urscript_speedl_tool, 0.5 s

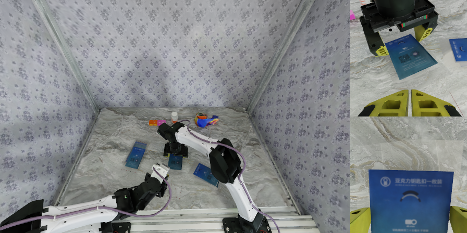R 17 766 407, 5 100 4, 100 -5 -8, 75. L -39 694 276, 44 48 76, 86 3 -51, 0. Camera 811, 1 73 68, 100 -1 0

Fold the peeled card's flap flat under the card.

speedl(in_tool([0.001, 0.011, 0.001, -0.02, -0.01, 0.38]), a=5) # right
rq_move(77) # right
speedl(in_tool([0.008, 0.002, 0.017, -0.01, 0.00, 0.01]), a=5) # left
rq_move(255) # left
